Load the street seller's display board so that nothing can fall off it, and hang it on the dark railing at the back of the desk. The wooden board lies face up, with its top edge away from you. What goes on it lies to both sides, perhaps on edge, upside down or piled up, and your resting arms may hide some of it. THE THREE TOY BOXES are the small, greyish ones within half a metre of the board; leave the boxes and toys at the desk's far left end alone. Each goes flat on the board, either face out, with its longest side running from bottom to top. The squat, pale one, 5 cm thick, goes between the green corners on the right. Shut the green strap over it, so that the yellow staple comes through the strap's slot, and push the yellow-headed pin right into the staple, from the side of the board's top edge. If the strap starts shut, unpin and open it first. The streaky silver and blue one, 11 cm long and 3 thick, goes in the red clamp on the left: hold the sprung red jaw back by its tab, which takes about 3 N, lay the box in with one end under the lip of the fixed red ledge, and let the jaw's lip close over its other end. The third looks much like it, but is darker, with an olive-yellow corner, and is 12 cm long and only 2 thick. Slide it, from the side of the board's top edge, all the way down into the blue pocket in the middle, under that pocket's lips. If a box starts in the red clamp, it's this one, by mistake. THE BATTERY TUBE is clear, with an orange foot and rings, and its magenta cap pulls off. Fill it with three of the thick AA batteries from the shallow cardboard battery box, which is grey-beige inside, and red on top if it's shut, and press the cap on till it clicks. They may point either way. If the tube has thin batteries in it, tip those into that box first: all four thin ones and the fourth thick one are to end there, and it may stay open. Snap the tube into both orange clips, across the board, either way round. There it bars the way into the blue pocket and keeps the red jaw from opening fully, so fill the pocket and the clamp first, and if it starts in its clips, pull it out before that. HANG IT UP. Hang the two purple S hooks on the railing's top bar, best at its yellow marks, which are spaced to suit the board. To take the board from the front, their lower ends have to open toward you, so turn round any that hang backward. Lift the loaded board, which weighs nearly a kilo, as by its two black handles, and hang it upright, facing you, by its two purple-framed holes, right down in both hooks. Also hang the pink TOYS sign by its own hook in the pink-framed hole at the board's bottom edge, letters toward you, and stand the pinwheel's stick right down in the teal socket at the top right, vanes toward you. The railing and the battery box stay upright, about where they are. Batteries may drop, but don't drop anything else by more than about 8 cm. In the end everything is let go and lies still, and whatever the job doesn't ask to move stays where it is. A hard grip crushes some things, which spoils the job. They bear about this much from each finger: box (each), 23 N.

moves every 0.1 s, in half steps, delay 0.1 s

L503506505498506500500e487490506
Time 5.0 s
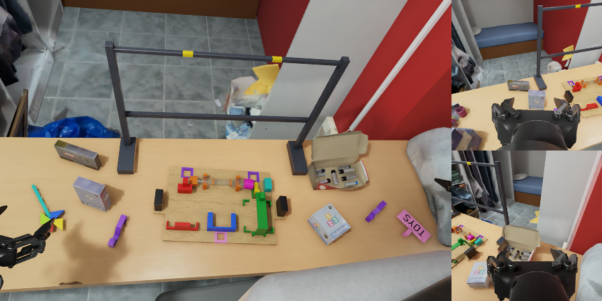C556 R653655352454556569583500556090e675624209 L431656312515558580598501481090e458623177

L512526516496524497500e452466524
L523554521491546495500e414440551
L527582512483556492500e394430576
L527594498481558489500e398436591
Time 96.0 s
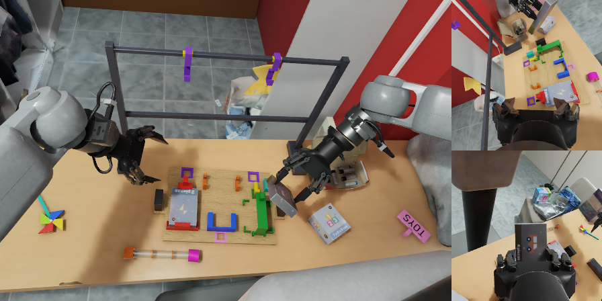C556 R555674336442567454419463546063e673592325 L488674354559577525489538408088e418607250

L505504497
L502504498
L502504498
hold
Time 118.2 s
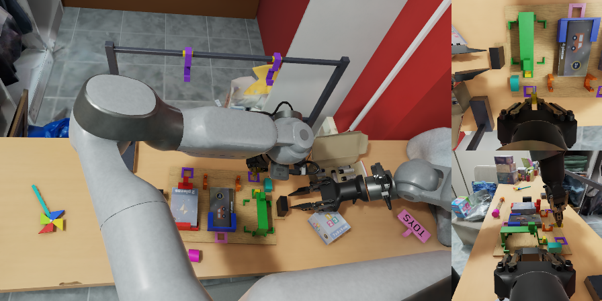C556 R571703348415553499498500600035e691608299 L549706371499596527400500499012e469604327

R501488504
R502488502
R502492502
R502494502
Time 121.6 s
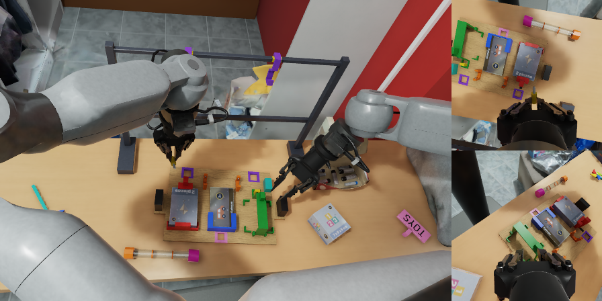C556 R559696347459588475422480559033e667597331 L491686362497600502404498472012e437581297

R479506493528444472500e414476565
R465498503539430465500e382468578
R454486512543428464500e369466573
R451480515540440471500e379470556
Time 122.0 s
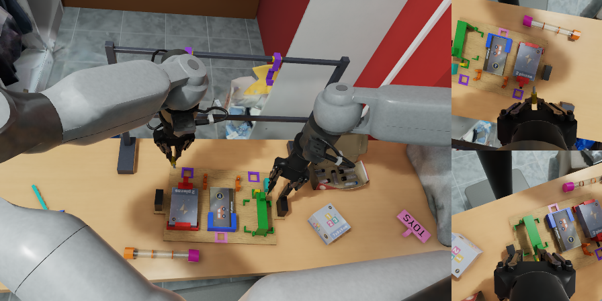C556 R557696349491599489401493516033e652593341 L491686362497600502404498472012e437581297

R458482510527460484500e417480533
R480490501511484493500e462490513
R492498499
hold
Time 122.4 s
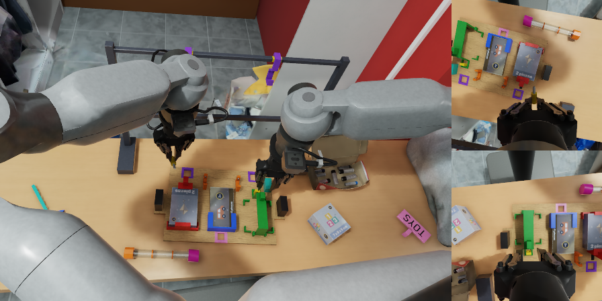C556 R552694350500600500400500499033e640590346 L491686362497600502404498472012e437581297

hold
hold
R498506500
R500512500
R502516498e488482500
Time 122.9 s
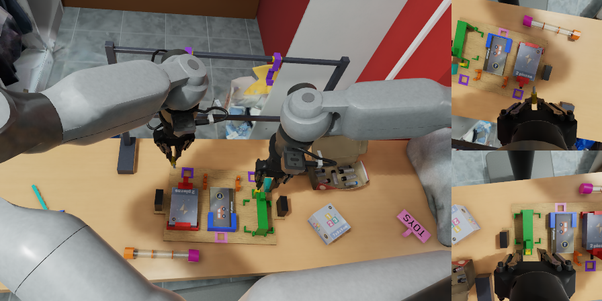C556 R551694350499600500400499498033e639590346 L491686362497600502404498472012e437581297

R502516498e486474500
R504510503
R502508500
R502510500
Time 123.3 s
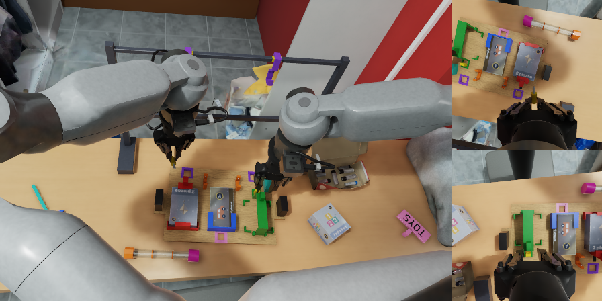C556 R551697350499600500400499498033e638587346 L491686362497600502404498472012e437581297

R502512500e488486500
R502514498e486484500
R504506503
R502506502
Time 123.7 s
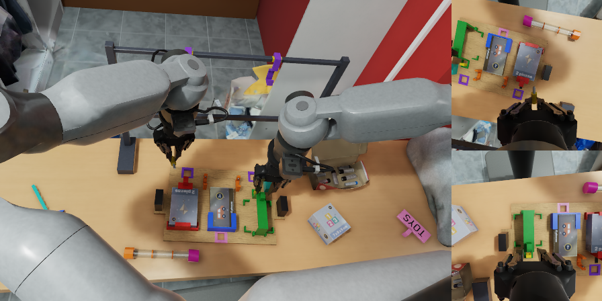C556 R552699350499600500400499498033e637586347 L491686362497600502404498472012e437581297

R500508502
R500510500
R500512498
R502512498e490494501
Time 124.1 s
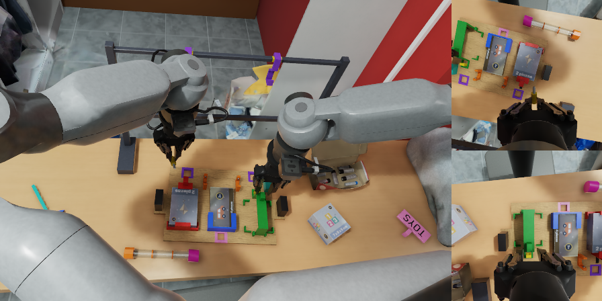C556 R552700350499600500400499498033e636585347 L491686362497600502404498472012e437581297

R502510498e490492501
R502506502500500498494
R500506502500500500494
R500504500500500500488
